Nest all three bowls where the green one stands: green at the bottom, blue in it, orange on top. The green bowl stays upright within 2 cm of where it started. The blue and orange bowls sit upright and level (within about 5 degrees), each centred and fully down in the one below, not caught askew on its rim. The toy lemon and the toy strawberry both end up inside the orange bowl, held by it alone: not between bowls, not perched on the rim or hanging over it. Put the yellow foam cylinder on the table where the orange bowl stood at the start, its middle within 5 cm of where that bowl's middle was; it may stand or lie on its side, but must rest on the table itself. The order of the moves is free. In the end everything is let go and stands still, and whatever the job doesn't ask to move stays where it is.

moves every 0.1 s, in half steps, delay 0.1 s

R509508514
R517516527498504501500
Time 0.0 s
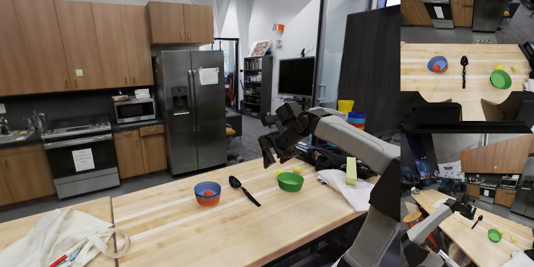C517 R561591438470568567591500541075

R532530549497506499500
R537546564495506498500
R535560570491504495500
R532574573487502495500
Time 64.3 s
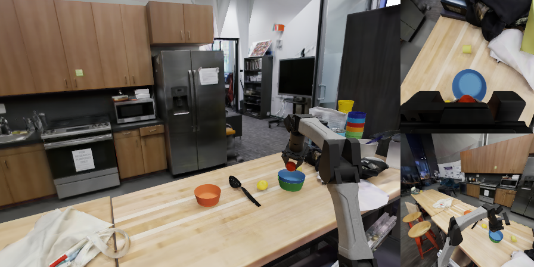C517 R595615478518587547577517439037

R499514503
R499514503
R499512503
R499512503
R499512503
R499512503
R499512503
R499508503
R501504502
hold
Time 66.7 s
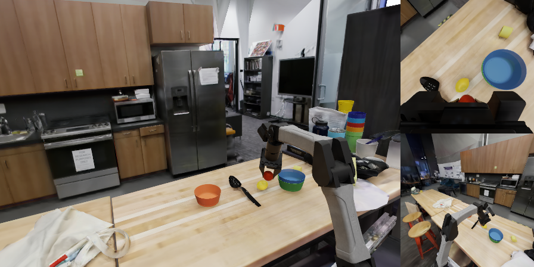C517 R564622470504586550595512473037

R415468493525468502490
R415466493523468502490
R416466495523468502490
R416466495523468502490
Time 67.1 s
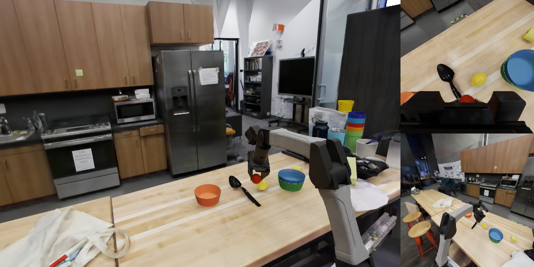C517 R549623467495584554599511491037

R413470494521468503490
R412474495521468503490
R410478496520468504490
R409480499519468502490
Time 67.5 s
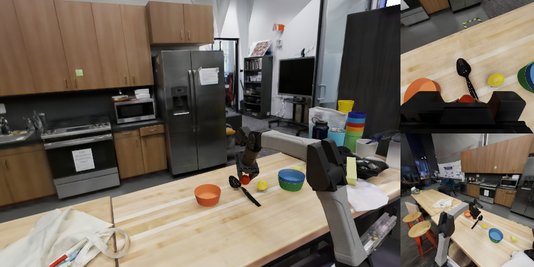C517 R536621464487581557599510510037

R405484500517466503490
R400488503517466503490
R402494502515466504490
R401496500514466502490
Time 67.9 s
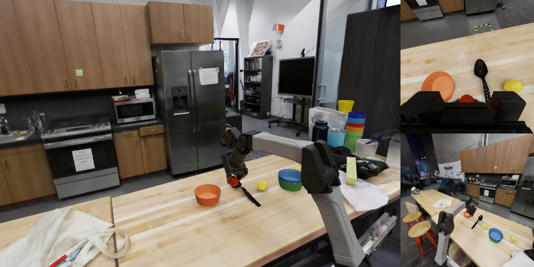C517 R522621461478579558596507527037

R400494498514464502490
R410492500513468505490
R415498498511470506490
R418502499511470506490
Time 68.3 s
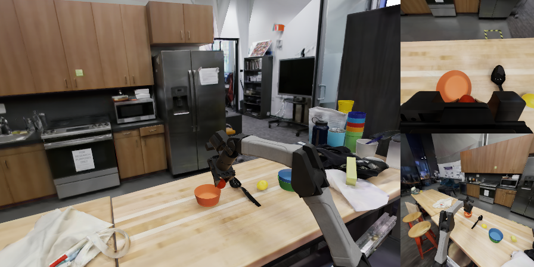C517 R510622459471577556591503541037

R435514504510478507490
R450522506508484507490
R468532508506490508490
R480544509503494507490
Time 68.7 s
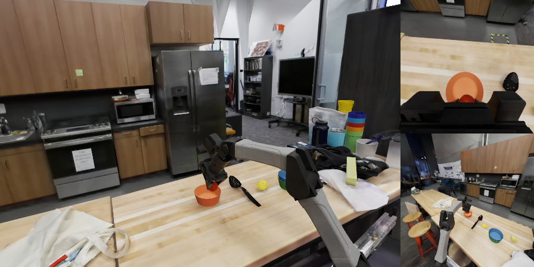C517 R502624458465575556586502551037

R487552506503496505490
R486540509503498507490
R485528509507498510490
R483518510508498512490
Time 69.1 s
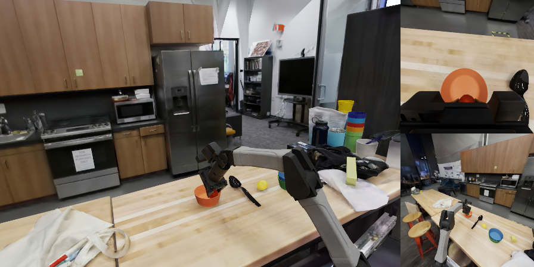C517 R503634458467577554586501551037

R485508509506498513490
R486494507505498511490
R486488507505498511490
R489490505504498509490
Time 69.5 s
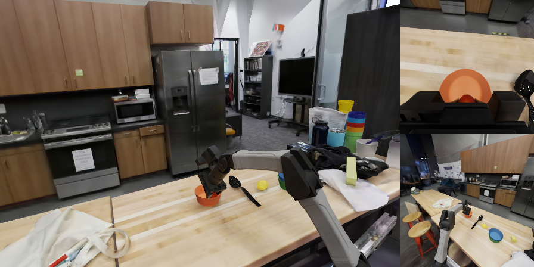C517 R502636458466576555586501552037

R490490502504498509517
R492492502503498507517
R494492501503498507516
R497488499
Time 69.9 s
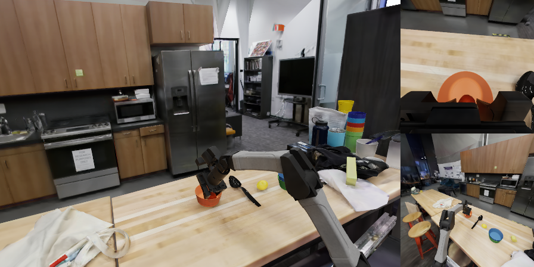C517 R501637459464575556585502552054

R501488497
R503488496
R504488498
R504488498
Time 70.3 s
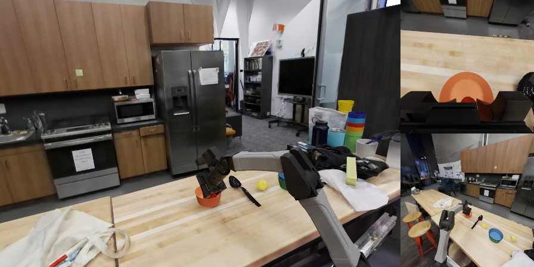C517 R500636459463574556585503552052

R504476498
R503464501
R503440501
R503416501
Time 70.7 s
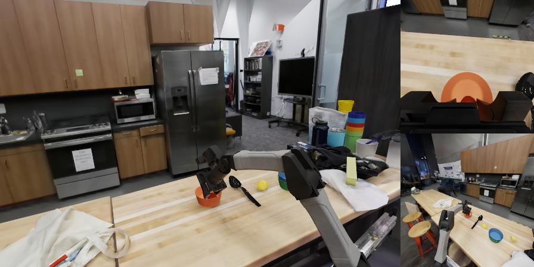C517 R501633459463574556585503552052

R510418498499504503500
R522444490496508502500
R545486472493516503478
R555498467493524508478
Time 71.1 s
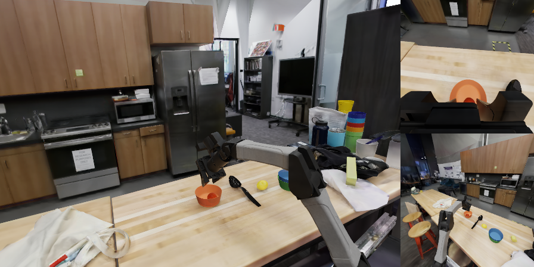C517 R500620459460570559585505552041

R563500464497532517490
R551486483506536526510
R540480501513536527500
R530478512515534526500
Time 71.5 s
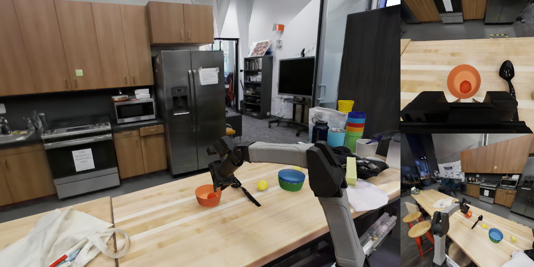C517 R511622448462571560590512543030

R523480520514532525500
R522486518511528519500
R520488519508526518500
R520490519507524514500
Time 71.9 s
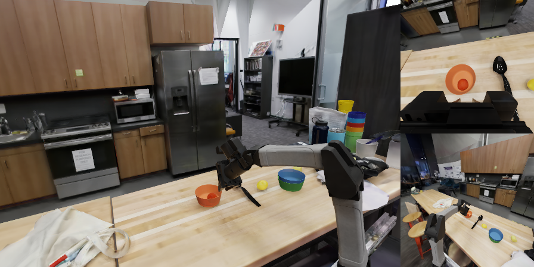C517 R514620447462565566592518535030

R518490520508522512500
R517492518507520510500
R520492515507520510500
R522494514505520511500
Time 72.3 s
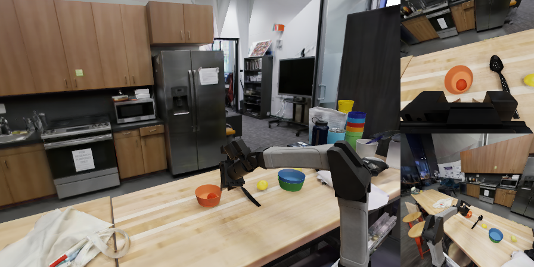C517 R516620447463562569593522530030

R517494517506518508500
R511494519505516506500
R508496521504514505500
R508498521504512503500
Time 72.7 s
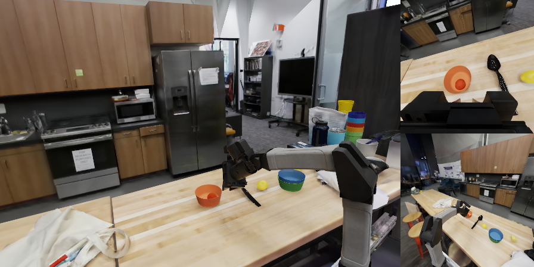C517 R517619446463561571593524528030

R507500519503510501500
R508500518503510501500
R508500516503510501500
R503502512501506502500
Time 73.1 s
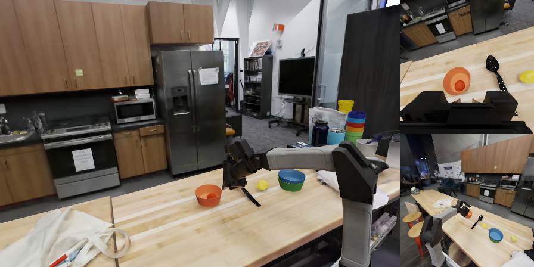C517 R518619448465560572594524525030

R501504506
R499506503
R498506501
R498506501
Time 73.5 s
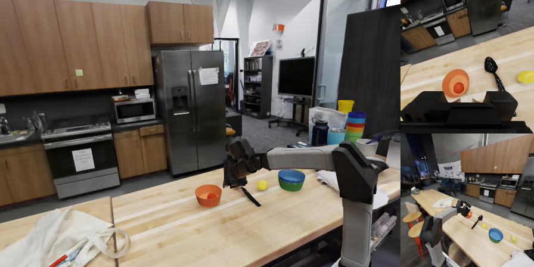C517 R519618449466559573594525524030

R498506501
R498506501
R498506501
R497506499
R497506499
R497506499
R497506499
R497504499
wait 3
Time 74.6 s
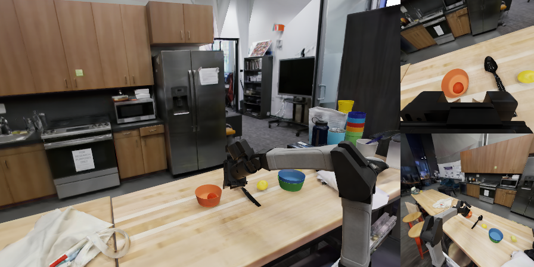C517 R518619449466559573594525524030

hold
R496502515
R492504535
R487508561
R484506578
R484500569
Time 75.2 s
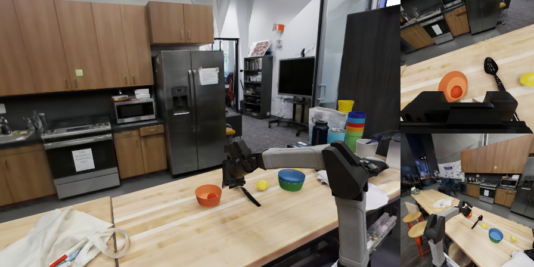C517 R518622457468561572595525521030

R482502559
R479506545503494501500
R478504537503494501500
R482510524
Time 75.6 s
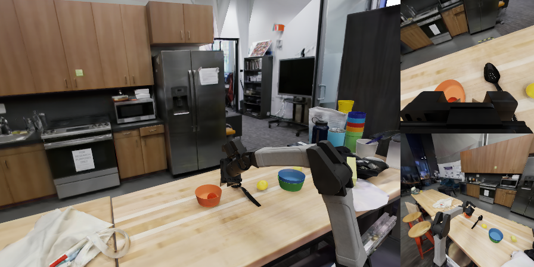C517 R516626465469562572595524520030

R486512513500496500500
R488512508
R489512505500496500500
R489506505
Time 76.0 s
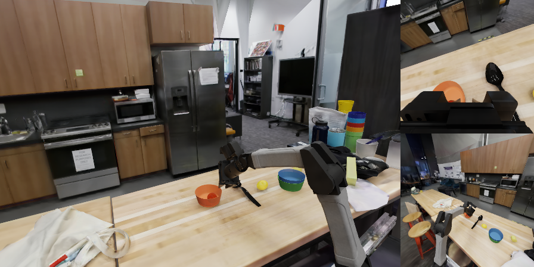C517 R515629466469563571595524520030

R489504505501496502500
R489506505499496503500
R488510503
R488510503
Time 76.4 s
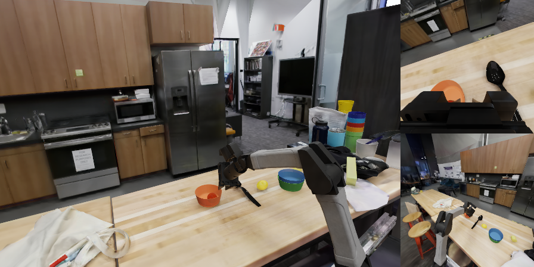C517 R515631466469565570595523520030

R491504504
R491500504
R493502503
R494502501
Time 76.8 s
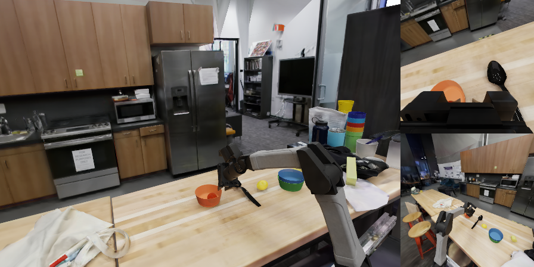C517 R514631466469564570595524521030

R494504501
R494504501
R496504500
R497506499
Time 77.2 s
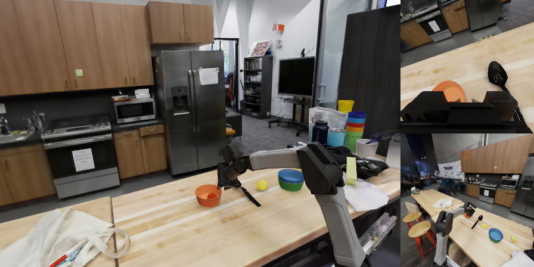C517 R513631466468563570595525521030

R499504498
R501506497
R501506497
R501506497
R501506497
R501504497
R501504497
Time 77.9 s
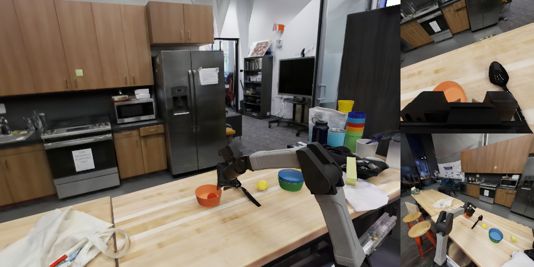C517 R513631466467563570594525521030

hold
hold
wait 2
R502502499499500498491
R500502500499500498491
